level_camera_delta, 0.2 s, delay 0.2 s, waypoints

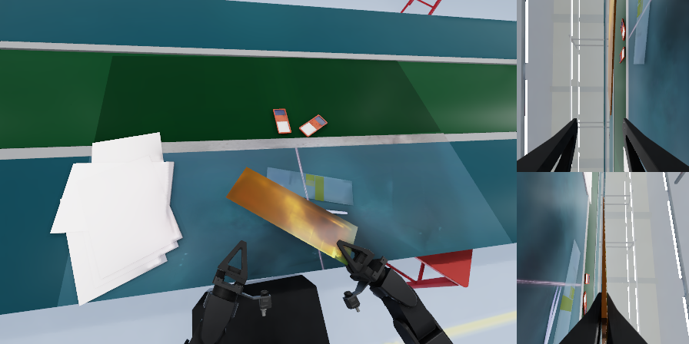R 284 546 58, -72 3 69, -2 -100 2, 3. L 21 532 49, 33 0 95, 0 100 0, 45. Camera 647, 11 90 43, 99 -12 0

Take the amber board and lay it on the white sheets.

R416489508502483502497 L501499498500501500501
